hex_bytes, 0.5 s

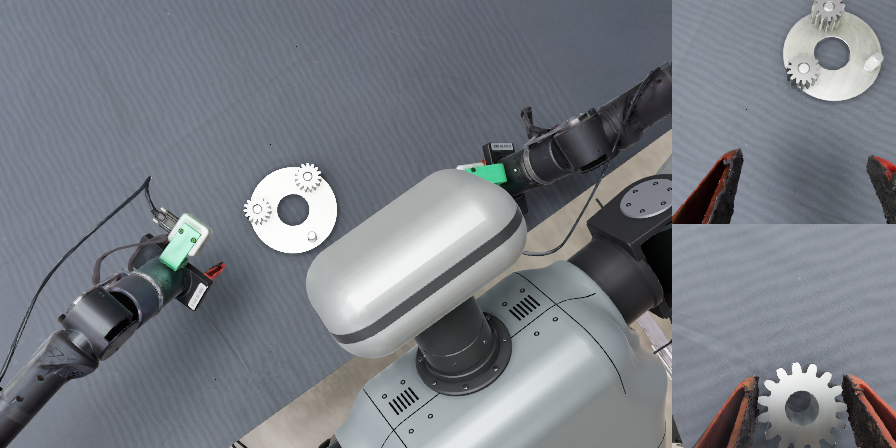R 213 1250 250, -52 85 -12, -17 3 98, 42. L -192 1150 145, 33 82 46, 81 0 -59, 70. Camera 1301, 0 99 16, 100 0 0

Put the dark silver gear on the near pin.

B867EA77B959805614FFF8008008008008008004A9
